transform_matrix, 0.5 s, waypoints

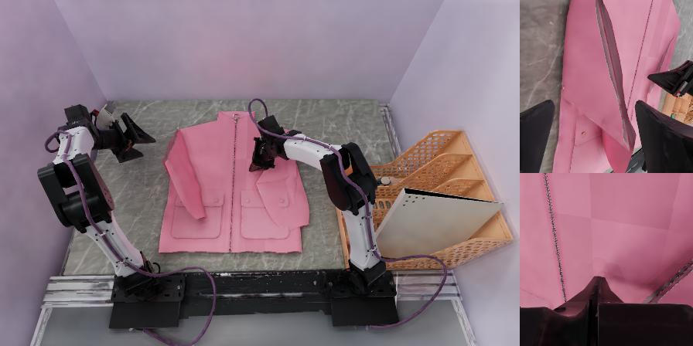R 398 6 39, 34 42 -84, 0 -90 -44, 0. L 415 351 143, 55 -55 -63, 17 -66 73, 77. Camera -183 16 968, 51 -3 -86, -2 -100 2
right matrix: 0.939 0.001 0.345 0.398 -0.152 -0.896 0.417 0.006 0.309 -0.444 -0.841 0.039; gripper: 0.000
left matrix: 0.816 0.170 0.553 0.415 0.510 -0.662 -0.549 0.351 0.273 0.730 -0.627 0.143; gripper: 0.077

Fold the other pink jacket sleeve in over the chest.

right matrix: 0.948 -0.014 0.318 0.393 -0.144 -0.910 0.389 0.003 0.284 -0.415 -0.865 0.021
left matrix: 0.846 0.176 0.503 0.400 0.476 -0.673 -0.566 0.346 0.239 0.718 -0.654 0.118; gripper: 0.000
